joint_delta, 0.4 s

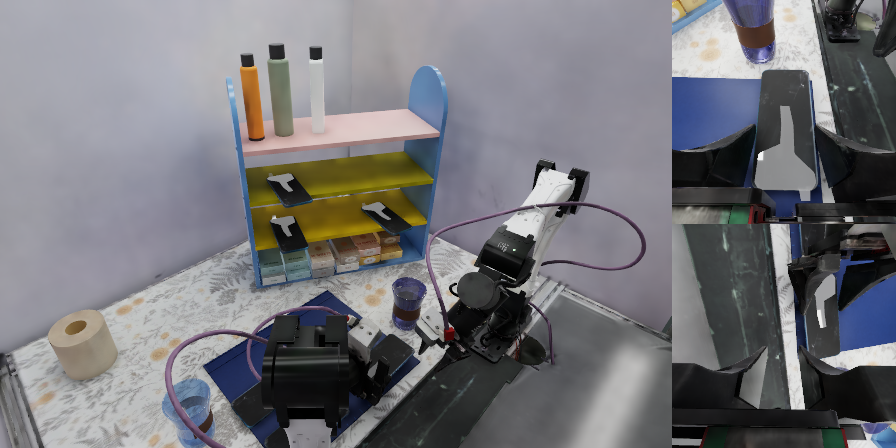R joints 92 63 43 -31 16 -1, 36 -29 112, 26 61 -75, 96 -12 24, 38. L joints -45 91 10 60 44 14, 137 14 38, 0 -97 -26, -100 0 1, 74. Camera -201 457 750, 60 -59 -54, -70 -71 0

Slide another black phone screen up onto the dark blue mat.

R500500500500500500501 L484538516476470524476
